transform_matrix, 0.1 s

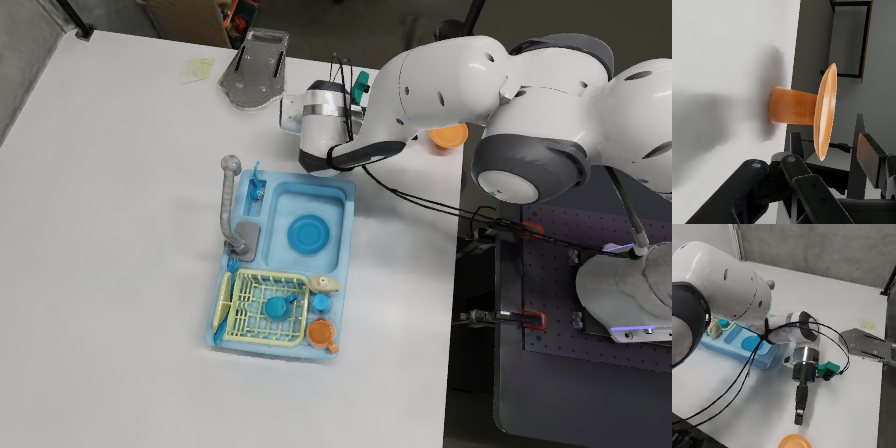R 387 -347 76, -92 -23 -33, -31 -9 95, 45. Camera 513 174 829, 5 -31 -95, -99 -15 0
matrix: 0.251 -0.313 -0.916 0.387 -0.968 -0.093 -0.234 -0.347 -0.012 0.945 -0.326 0.076; gripper: 0.045

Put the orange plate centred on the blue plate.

matrix: 0.249 -0.329 -0.911 0.369 -0.968 -0.084 -0.235 -0.354 0.000 0.941 -0.339 0.065; gripper: 0.046
